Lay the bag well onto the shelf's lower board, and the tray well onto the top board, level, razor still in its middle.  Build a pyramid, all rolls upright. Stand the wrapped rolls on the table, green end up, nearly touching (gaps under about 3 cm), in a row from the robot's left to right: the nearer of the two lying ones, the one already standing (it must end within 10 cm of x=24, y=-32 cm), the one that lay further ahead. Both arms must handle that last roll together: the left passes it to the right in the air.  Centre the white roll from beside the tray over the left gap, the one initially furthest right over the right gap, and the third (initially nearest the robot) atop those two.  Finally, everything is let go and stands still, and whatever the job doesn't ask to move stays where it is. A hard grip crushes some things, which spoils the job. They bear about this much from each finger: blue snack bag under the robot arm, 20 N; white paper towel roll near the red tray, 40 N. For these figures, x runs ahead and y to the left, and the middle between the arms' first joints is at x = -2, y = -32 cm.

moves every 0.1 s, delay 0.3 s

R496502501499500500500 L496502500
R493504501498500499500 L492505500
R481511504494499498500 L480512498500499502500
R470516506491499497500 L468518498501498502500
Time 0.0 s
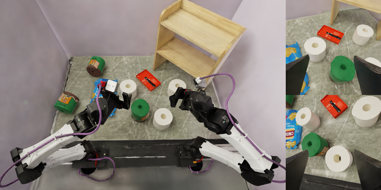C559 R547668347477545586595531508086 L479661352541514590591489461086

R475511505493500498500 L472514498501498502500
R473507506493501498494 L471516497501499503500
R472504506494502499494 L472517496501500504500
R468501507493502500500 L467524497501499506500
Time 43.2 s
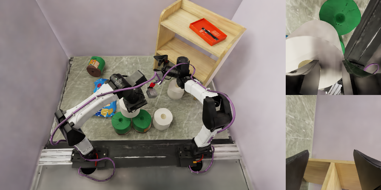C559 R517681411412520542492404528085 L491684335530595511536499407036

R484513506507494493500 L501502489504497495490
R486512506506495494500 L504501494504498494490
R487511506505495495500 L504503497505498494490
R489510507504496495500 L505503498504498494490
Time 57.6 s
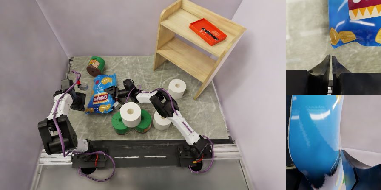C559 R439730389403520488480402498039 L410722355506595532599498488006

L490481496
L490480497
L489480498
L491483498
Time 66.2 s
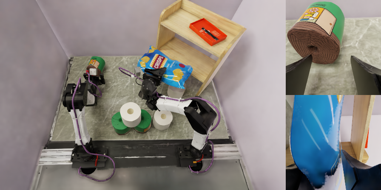C559 R533668392541496591499400496039 L422725428501501600600500499075

R505500501498505498500
R505500501498505498500
R504500501498504498500
R502499501499503498500
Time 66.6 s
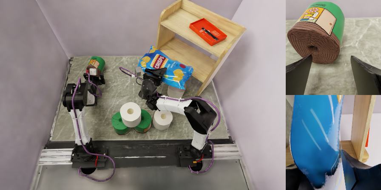C559 R533669392542496591499400496039 L422725428501501600600500499075

hold
hold
hold
R499498500
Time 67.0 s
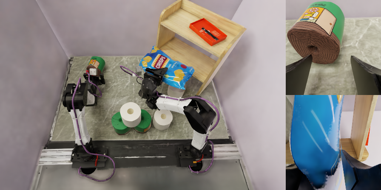C559 R534669392546497589497400498039 L422725428501502600600500499075

hold
hold
hold
hold
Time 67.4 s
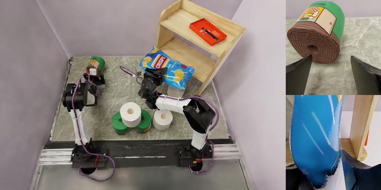C559 R534669392546497589496400498039 L422726428501502600600500499075

hold
hold
R504500503 L501499501
R508500506499501500500 L502499502
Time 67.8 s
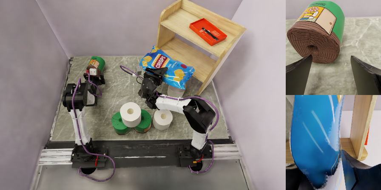C559 R534668392546496589497400497039 L422726428501502600600500499075

R520499514499503500500 L503498505501500500500
R530498522499504500500 L504496507502501500500
R535496529499504501500 L505495510503501500500
R535495532499503501500 L505496513503501500500
R525495527499501502500 L505496513503501500500
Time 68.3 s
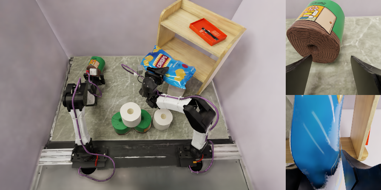C559 R539669395550497587497400498039 L422726428501503600600500499075

R521497528499500501500 L504499513
R521499531498500501500 L504501513
R518501530 L504501513502501500500
R522503533497501501500 L504503514
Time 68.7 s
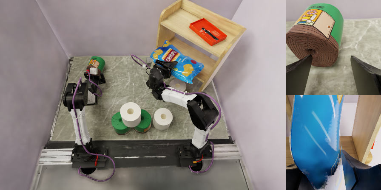C559 R551666403556498583498400499039 L422725431502501600600500498075

R523504533497501501500 L504503514502501500500
R517503528 L504502512
R519505528498500501500 L504502513
R519506527498501501500 L504503514503501500500
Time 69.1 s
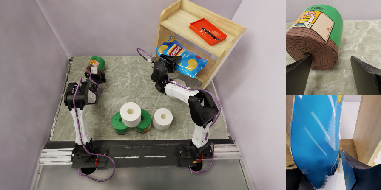C559 R558666413559499581498400500039 L423726433502500600600500498075

R519507529499501502500 L504503516503501500500
R520508528499502502500 L504504515
R517510523 L504501512
R513510519499500502500 L505499511
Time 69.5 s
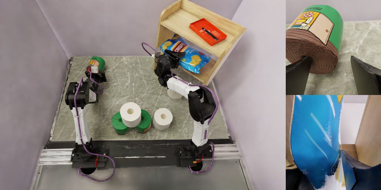C559 R565667422562500579498400502039 L423728436502499600600500498075

R509510514499499503500 L504500509
R507510512499499504500 L504500507
R506511509499499504500 L503500506
R506513508499500505500 L503500505
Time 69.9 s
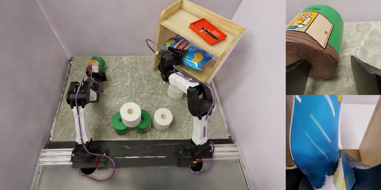C559 R570671428564502577498400505039 L423728438503498600600500497075

R505512506499500504500 L503499505
R504510505499500504500 L503499505
R503505503499499504509 L503500505
R503501502499499505509 L503500503
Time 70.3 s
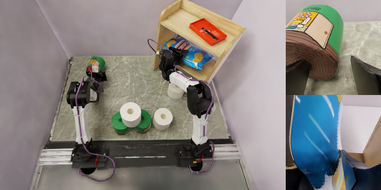C559 R571674431563506577500400507039 L423728438503498600600500497075

R503498502496499507516 L502500501
R504497502493498509510
R505498502490498511516
R506501501487497512510
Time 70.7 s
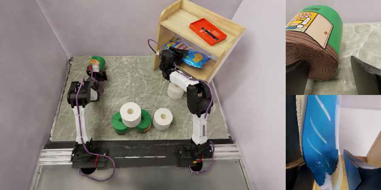C559 R572676432562509578503401510050 L424728440503497600600500497075

R507503499484497513516
R507506498483497513510
R504510494481495512514
R501517491479493511508
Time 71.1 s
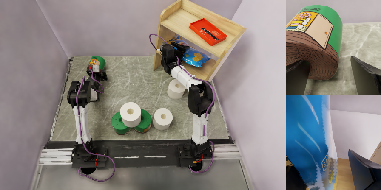C559 R572673435558521579512402518069 L424728440503497600600500497075

R494523484478489510506
R489523479478486509500
R485520472480484509500
R483510467482483509500
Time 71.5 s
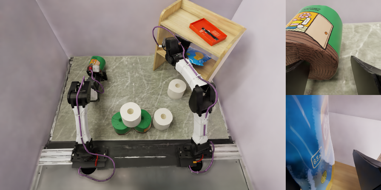C559 R573671435549538578520407532083 L424728440503497600600500497075

R482500461486483508500
R480495458487484507500
R481496459489486505500
R481500462490489503500
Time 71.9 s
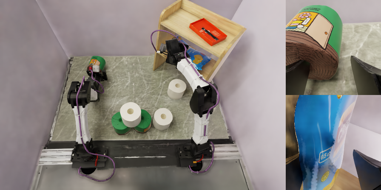C559 R568677430534555576520417551083 L424728440503497600600500497075

R482505466491491502500
R485505469493494500500
R489504473495496500500
R492504474496498500500
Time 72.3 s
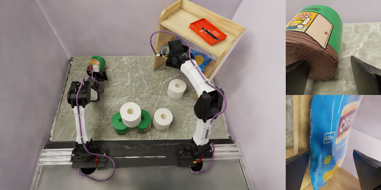C559 R564675422522562575518421559084 L424728440503497600600500497075

R494504476496499500500
R495504477496500500500
R497503479497500500500
R498504479497501500500
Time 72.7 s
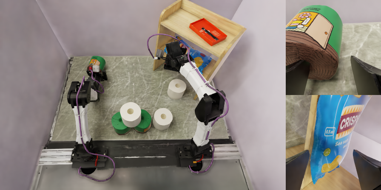C559 R560675419520563575516422561084 L424728440503497600600500497075

R498503478497501500500
R499502480
R500502481
R502503483498502500500
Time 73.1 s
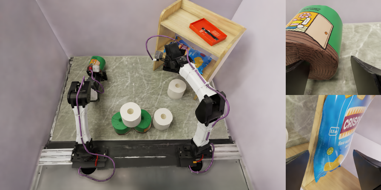C559 R559676417519564575515423562084 L424728440503497600600500497075

R503503484498503500500
R503503484498503500500
R503502485498503500500
R503501487
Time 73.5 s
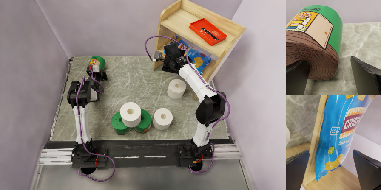C559 R558676416518564575515423562084 L424728440503497600600500497075

R503500491
R503501495
R502503498
R501503500
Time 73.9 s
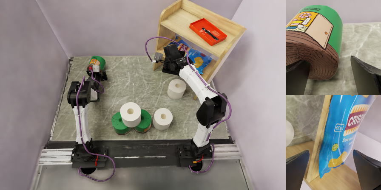C559 R558675412519565574516424563084 L424728440503497600600500497075

hold
hold
hold
hold
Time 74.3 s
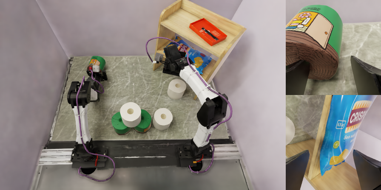C559 R559676412520565573517424563084 L424728440503497600600500497075

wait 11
R498500500500498501500 L500500500501500500460
R497499498499497503500 L500500500501500500460
R493497492499495508500 L500500500500500500460
R489495487498492514500 L500502500500500500477
R487492480497490520500 L500502500500500500480
R485487475497489524500 L500502500500500500482
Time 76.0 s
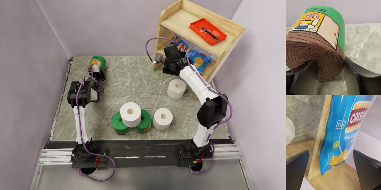C559 R558676412518566573516425564084 L424728440503496600600500497042

R484486471496488527500 L500502500500500500482
R484489470494488528500 L500502500500500500482
R482493470493487529495 L500499500
R480495469492486529495 L500496500501500500490
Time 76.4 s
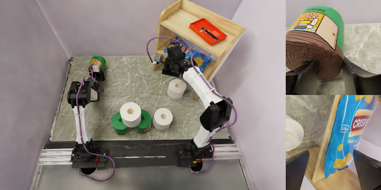C559 R554673407500568573522428566084 L424728440503496600600500497040

R478497468492485530493 L500487500504501500490
R477494468492485530500 L501478499506501500490
R476492468493484531495 L505466494507505499490
R474489469493484531500 L510453489508508499490
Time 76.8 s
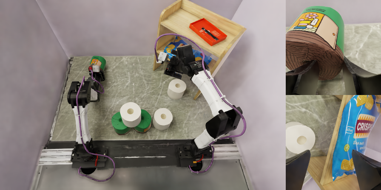C559 R552670399476568569530438572078 L424728440503496600600500497040

R475490470494485529500 L517443483508513499490
R475488473495486527500 L523434479509516498490
R477488477496487524500 L523430480511516498490
R479487479497487523495 L524430478511517498490
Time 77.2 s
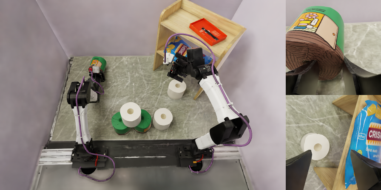C559 R548669391452563561536450579074 L426727435507498600600500493040

R480486480497488523495 L524435476510517498490
R481486479497488523500 L526441472508518498490
R484487483497490518500 L519451480507514499490
R484486482498490518500 L519452479507514499490
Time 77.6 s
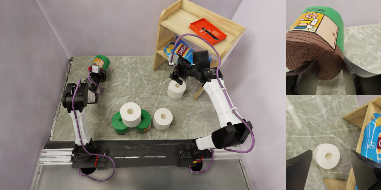C559 R544668386436555554536460584069 L433714428522494597598498478040

R484486482497489518500 L520453477507514499490
R484487479497489520500 L524453469506516498490
R487487483497490517500 L518455477507513499490
R486487482497490517500 L520453476508513499490
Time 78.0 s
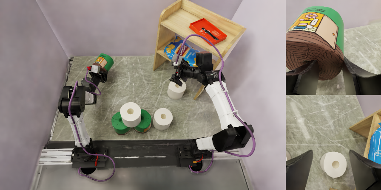C559 R541666382426547548536467587069 L440707422534493594594497466040

R485485481497489518500 L522455474507514499490
R484487478496488520500 L526457467505516498490
R488488481497490516500 L521461474505514498490
R487486482498490516500 L522460474506514498490
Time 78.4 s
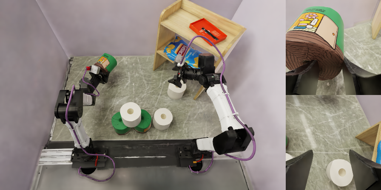C559 R538664379417537542534473590069 L445699415544491589589497455040

R487484482498489517500 L524463471505515499490
R486486479497488519500 L528464465504517499490
R490487483497490515500 L524466471504514499490
R489486483497490514500 L525464471505515499490
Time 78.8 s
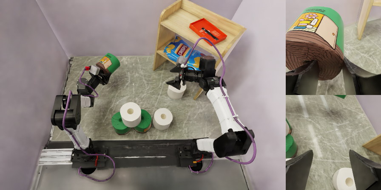C559 R535662375411527536531479593069 L450692407554489583583496445040

R489485484498490514500 L526467469504515499490
R488488482497489516500 L528468464503517498490
R491490484497490512500 L523472470503513499490
R491487485498490512500 L523469469503514499490
